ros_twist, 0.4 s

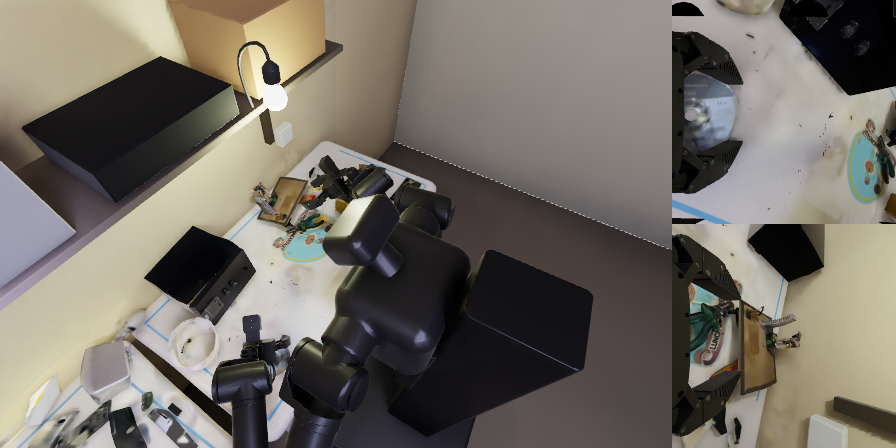R 476 -329 147, 77 24 -59, 28 -96 -3, 108. L 292 163 4, 30 -39 -87, -78 -62 1, 89. Camera -88 354 1123, 32 -51 -80, -85 -52 0

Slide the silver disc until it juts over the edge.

right_twist: {linear: {x: 0.000, y: 0.000, z: 0.000}, angular: {x: 0.00, y: 0.00, z: 0.00}}
right_gripper: {position: 0.108}
left_twist: {linear: {x: -0.081, y: 0.028, z: 0.000}, angular: {x: 0.00, y: 0.00, z: 0.00}}
left_gripper: {position: 0.088}
